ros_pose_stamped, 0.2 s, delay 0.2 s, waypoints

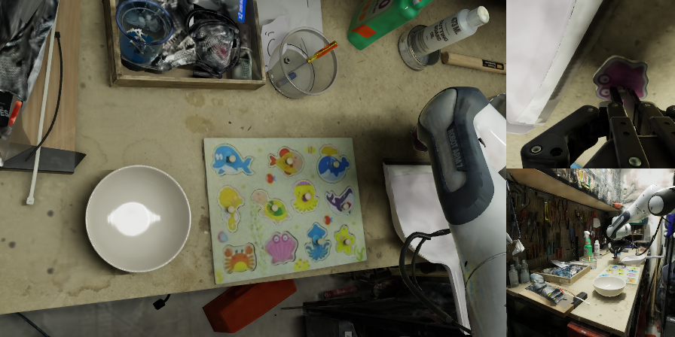R 614 -567 44, 12 -30 -95, 88 47 -4, 11. Camera 444 203 715, 13 -48 -87, -6 -88 48
pose: {position: {x: 0.6144, y: -0.5671, z: 0.0435}, orientation: {x: 0.507, y: 0.847, z: -0.098, w: 0.128}}
gripper: {position: 0.0114}

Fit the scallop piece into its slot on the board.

pose: {position: {x: 0.5611, y: -0.4730, z: 0.0635}, orientation: {x: 0.247, y: 0.963, z: -0.066, w: 0.081}}
gripper: {position: 0.0000}
